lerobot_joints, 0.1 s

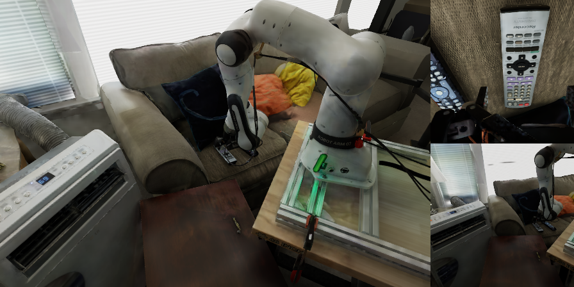R joints -5 74 -17 -120 -10 213 43, 442 -219 -58, 27 -23 -93, 65 76 0, 89. Camera 39 697 765, 36 -69 -63, -89 -46 0
{"j1.pos": -5.2, "j2.pos": 74.4, "j3.pos": -17.5, "j4.pos": -120.5, "j5.pos": -9.7, "j6.pos": 213.3, "j7.pos": 43.1, "grip.pos": 100}

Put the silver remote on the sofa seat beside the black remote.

{"j1.pos": -3.8, "j2.pos": 59.1, "j3.pos": -18.6, "j4.pos": -135.5, "j5.pos": -11.4, "j6.pos": 212.1, "j7.pos": 41.0, "grip.pos": 100}
